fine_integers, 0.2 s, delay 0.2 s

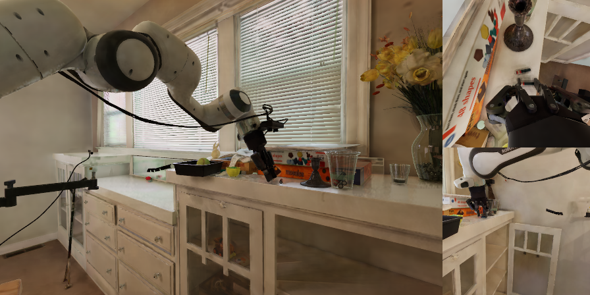R 800 38 21, 14 -40 -91, -94 -35 1, 42. Camera 199 -448 152, 62 79 -4, 79 -62 -1
79959,3841,2079,23400,-16114,5092,4198

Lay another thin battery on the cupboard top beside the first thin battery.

81093,4105,1963,23497,-16278,5399,181
